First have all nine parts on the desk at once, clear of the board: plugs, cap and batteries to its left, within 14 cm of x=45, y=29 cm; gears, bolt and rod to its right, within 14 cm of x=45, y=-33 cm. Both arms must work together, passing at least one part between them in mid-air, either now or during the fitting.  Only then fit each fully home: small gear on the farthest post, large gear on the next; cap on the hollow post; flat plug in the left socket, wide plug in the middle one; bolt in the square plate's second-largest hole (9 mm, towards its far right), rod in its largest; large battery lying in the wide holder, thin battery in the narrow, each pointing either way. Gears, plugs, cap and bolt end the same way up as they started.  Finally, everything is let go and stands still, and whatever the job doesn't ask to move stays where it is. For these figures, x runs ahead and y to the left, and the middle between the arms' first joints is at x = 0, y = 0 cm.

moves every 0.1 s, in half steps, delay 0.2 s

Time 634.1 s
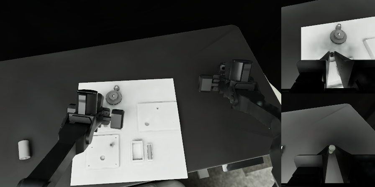C563 R575683358502571571600501496013 L465684324507581559599500488010

L500504500
hold
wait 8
R496484499 L498502500498500500514
R495470495 L498500500498500500513
R469450481500492498500 L500500500500500500512
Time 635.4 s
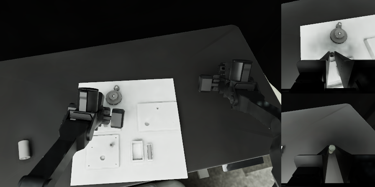C563 R575683358502571570600501496013 L465685324506582557599501488010

R448436466500484498500
R418448447498476498500 L500484498
R404462435498472498500 L500470498
R393482429498470498500 L475458484498496500500
R391492427496470499500 L450454468496490499500
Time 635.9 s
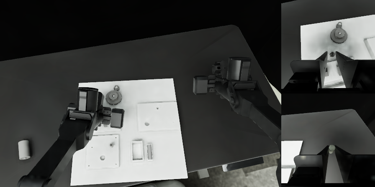C563 R561671348493572569599499510013 L464682324506582557599501488022

R391500427496470499500 L416474446492484500524
R391498428498470498500 L398494434492480500524
R391500427498468498500 L387506428490478498512
R391498427498468500500 L389504428490478498500
R393498427496470499500 L391502428492478500500
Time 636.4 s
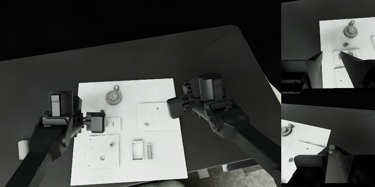C563 R534670330476574563593499537013 L444677311499585553600500502047

R393498429497470497500 L389502430492476500500
R393496427498470498500 L389506428490476500500
R391496427498470500500 L389504428490478498500
R391496427498470500500 L398508434492480500500
R391496427498470500500 L410512443494482501500
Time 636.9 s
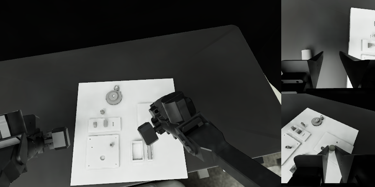C563 R507670311462576552580498560013 L416677294489589544597501522045

R391496427498468500500 L439512460496488499500
R392498425498468500500 L461508475498492500500
R393504427498470498500 L484506488
R393510427498472498500 L495502497
R411518439498476500500
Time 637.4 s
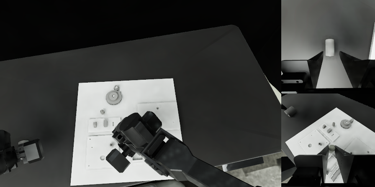C563 R481671293451578539560499580013 L401680284485590540595501532045

R427524451498480500500
R459530474498488500500
R478526489
R492514498
R496504499
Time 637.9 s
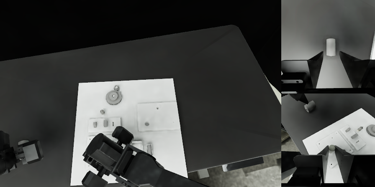C563 R466677283446579530549500587013 L401680284485590540595501532045

hold
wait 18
R500502500 L499506506
R500508502 L495514511
R500510500 L493522521
R500510500 L492528525
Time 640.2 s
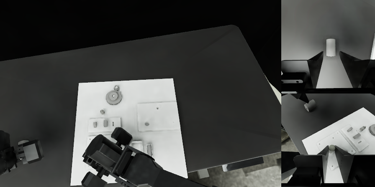C563 R465678283446579530548500587013 L401681285486591540595501532045

R500508498 L493524521
R500508498 L495520513
R500504502 L496512507
R500506502 L497508505
R500504502502500502500 L498504502500500500477
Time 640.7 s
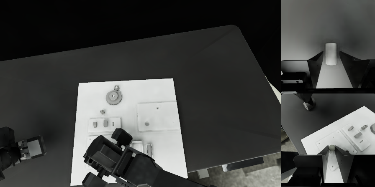C563 R466680283446579530548500587013 L400687289486590540595501531045

R498504500503500505500 L500504500498500500477
R500504500506500510500 L500500500500500500489
R502504498508500512500 L500498500500500500493
R504504499506500512500 L500500500500500500493
R502502498506500512500 L498498500500498500493
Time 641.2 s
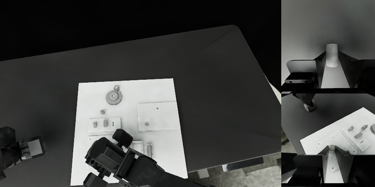C563 R466681283442574533549500587013 L400688290486591540595501531029

R503506497503500505500
R500508498
R500506502
hold
hold
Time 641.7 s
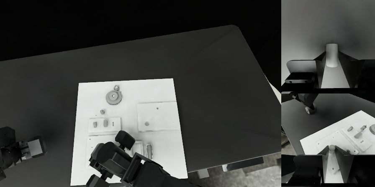C563 R466682283439571535549500587013 L400688290486591540595501532029

hold
hold
R500500500500500500518
R500500500500500500518
R500500500500500500512
hold
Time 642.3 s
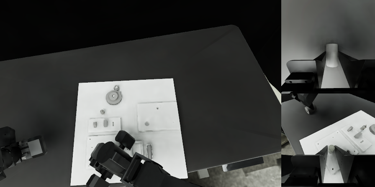C563 R466682283439571535549499587033 L400688290486591540595501532029

R498480498
R500466498
R523440509500506500500 L504486501
R543424518500512500500 L504472499
R580440534500522500530 L531446499500504500490
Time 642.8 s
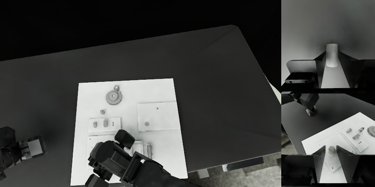C563 R467676283439571535549499587030 L400687290486591540595501532029

R607466544498530500530 L553428500498506500490
R624492550496536499518 L590430502498508500504
R624496550498536500500 L615446499496508499500
R624500550498536500500 L633470499496510499500
R622502550498536500500 L636486498497510497500
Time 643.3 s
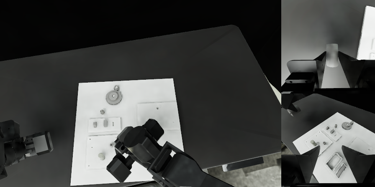C563 R492667294450572549570500572061 L417672290488591539596501527029

R622504550498536500500 L636498498495510497500
R624502550498536500500 L638500498495510497500
R622502548497534497500 L640502498496510499500
R622502548497536497500 L640500498496510499500
R622500548498534500500 L637500500496510499500
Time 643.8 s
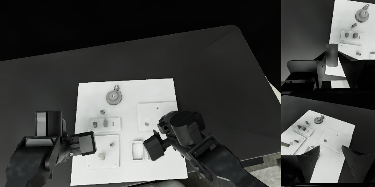C563 R523667306468573561589500546061 L451670289492593537598501518029

R624500548500534500500 L635500500497510497500
R615500544498532500500 L638506498497510497500
R603498542498530500500 L636512498494510499500
R573498531500522500500 L611524500496508499500
R549500519500514500500 L586534501496506499500
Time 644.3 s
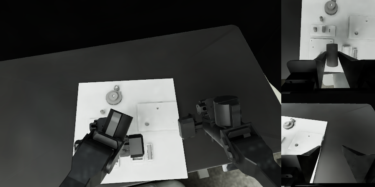C563 R552667317487574566598501518061 L485671289496594534600501509029

R519498508 L549536501
R508500502 L525532499
L504518501
L502508498
hold
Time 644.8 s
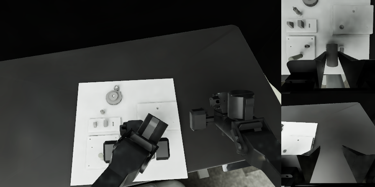C563 R558667320491574566599500513061 L497679289497595532600501507029

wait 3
L498504502500502500500
L500506502
L500508500
L500510498
L500510498
L500508500
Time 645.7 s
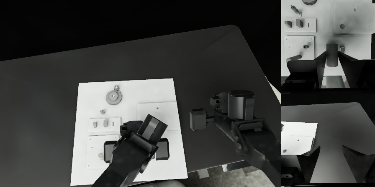C563 R558667320491574566599500513061 L497680289497595533600501506029

L501506504
L501506504
L500506502506500501500
L500504500512500501500
L500510498515500499500
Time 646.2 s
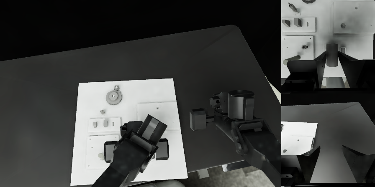C563 R558667320491574566599500513061 L496682290497594533600501506029

L503512497516500500500
L501514496510500500500
L501512494
L500508498
L500510500
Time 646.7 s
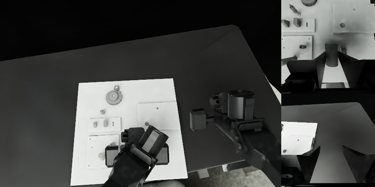C563 R558667320491574566599500513061 L497684289497590543600501505029

L502506502
hold
hold
hold
hold
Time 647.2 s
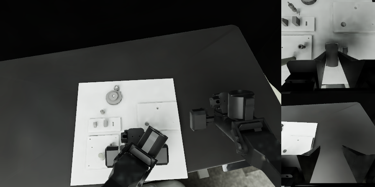C563 R558667320491574566599500513061 L497685289497590543600501506029

L500500500498500500514
L500498500500500500512
L500498500500500500508
hold
L500484498
L500470500
L487438495504506501500
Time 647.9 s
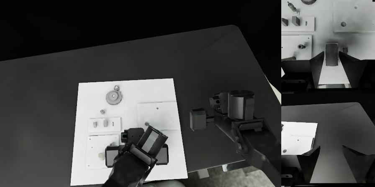C563 R558667320491574566599500513061 L497685289497591542600501506041

L476416488506512499500
L452414475515526499519
L434424467519536498519
L417456459523544497509
L413478458528546496500
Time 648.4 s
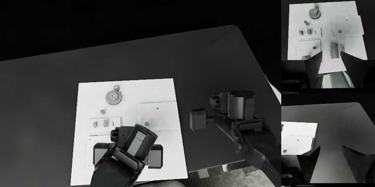C563 R558667320491574566599500513061 L488667285505587550599500490062

L419498457525544497500
L427500461523540499500
L449502472515528499500
L467500482510518500500
L485500493504508499500
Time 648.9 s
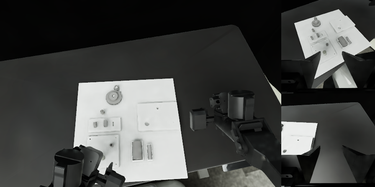C563 R558667320491574566599500513061 L470664276528575559590500456059

L495500497
hold
hold
hold
hold
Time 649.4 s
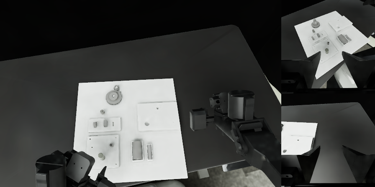C563 R558667320491574566599500513061 L468664275531574560589501453059

hold
hold
hold
hold
hold
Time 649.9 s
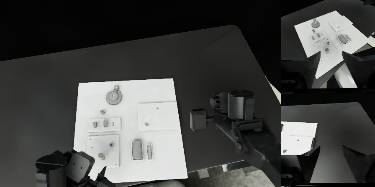C563 R558667320491574566599500513061 L468664275531574560589501454059

hold
hold
hold
hold
hold
